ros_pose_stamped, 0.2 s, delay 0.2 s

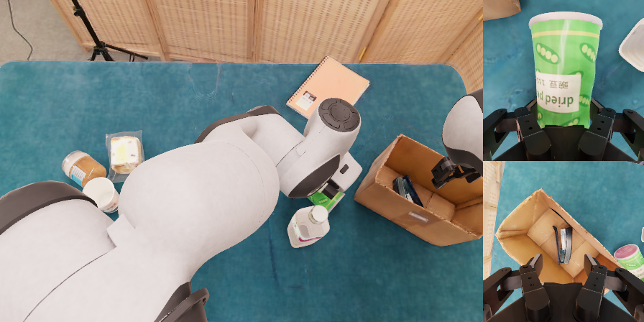R 485 -426 210, -8 -2 -100, -27 96 0, 58. L 517 -168 24, -1 0 -100, -79 61 1, 57. Camera 232 -39 823, 38 4 -93, 10 -100 0
right_pose: {position: {x: 0.4846, y: -0.4264, z: 0.2096}, orientation: {x: 0.137, y: -0.990, z: 0.005, w: 0.041}}
right_gripper: {position: 0.0581}
left_pose: {position: {x: 0.5175, y: -0.1684, z: 0.0238}, orientation: {x: 0.443, y: -0.896, z: -0.001, w: 0.003}}
left_gripper: {position: 0.0569}

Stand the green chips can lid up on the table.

right_pose: {position: {x: 0.4844, y: -0.4264, z: 0.2098}, orientation: {x: 0.137, y: -0.990, z: 0.005, w: 0.041}}
right_gripper: {position: 0.0583}
left_pose: {position: {x: 0.5204, y: -0.1530, z: 0.0601}, orientation: {x: 0.473, y: -0.878, z: 0.039, w: 0.059}}
left_gripper: {position: 0.0173}
